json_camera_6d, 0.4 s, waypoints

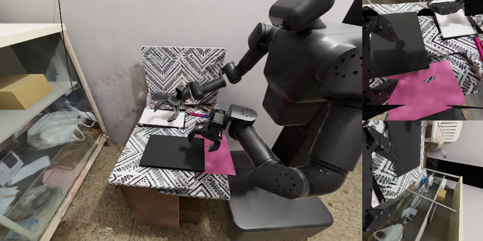R -136 -15 945, -61 69 -39, -79 -56 25, 108. L 92 142 821, -32 62 72, 90 44 2, 108. Camera 734, 0 -78 -62
{"right": {"position": [-0.136, -0.015, 0.945], "rotation": [0.041, -0.462, -0.886, -0.790, -0.558, 0.254], "gripper": 0.108}, "left": {"position": [0.092, 0.142, 0.821], "rotation": [0.307, -0.652, 0.693, 0.897, 0.443, 0.019], "gripper": 0.108}}

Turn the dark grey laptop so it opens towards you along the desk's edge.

{"right": {"position": [-0.169, 0.003, 0.935], "rotation": [0.210, -0.161, -0.964, -0.893, -0.433, -0.122], "gripper": 0.108}, "left": {"position": [0.092, 0.142, 0.821], "rotation": [0.306, -0.653, 0.693, 0.897, 0.442, 0.019], "gripper": 0.108}}
